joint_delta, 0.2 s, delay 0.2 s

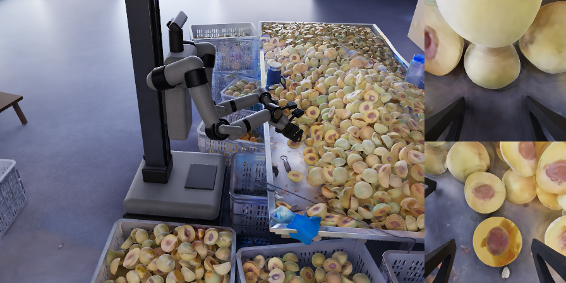R joints -23 16 -39 -96 22 55 -8, 570 39 464, 44 47 -77, 73 -69 -1, 80. L joints 14 -21 5 -116 -23 69 1, 548 213 410, 54 19 -82, 32 -95 -1, 63. Torso joints 255. Base. Camera 353 -1499 1461, -9 82 -56, 99 11 0

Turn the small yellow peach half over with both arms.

R500500500500500500500501 L447449551557494516531501 B500500500
